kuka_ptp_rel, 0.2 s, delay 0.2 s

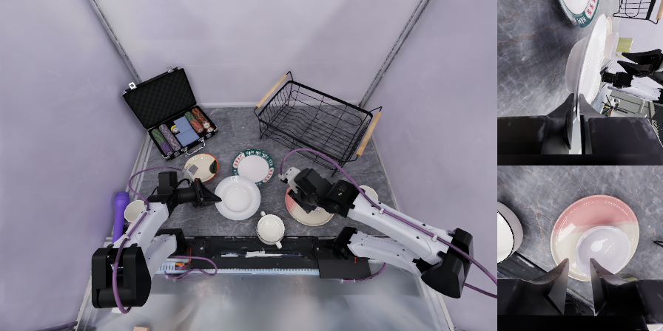R joints 49 58 43 -49 10 -3, 159 -166 109, 42 22 -88, 72 -67 17, 31. L joints 3 56 18 -18 55 -31, 170 160 92, 34 -81 -47, 6 -48 88, 6. Camera -110 15 851, 49 3 -87, 1 -100 -3

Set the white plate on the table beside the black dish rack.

R: PTP_REL {A1 -1.43, A2 0.31, A3 -1.76, A4 4.96, A5 -1.03, A6 6.14}
R: GRIP(32.1)
L: PTP_REL {A1 0.03, A2 -0.10, A3 0.06, A4 -0.55, A5 -0.07, A6 0.05}
L: GRIP(0.0)
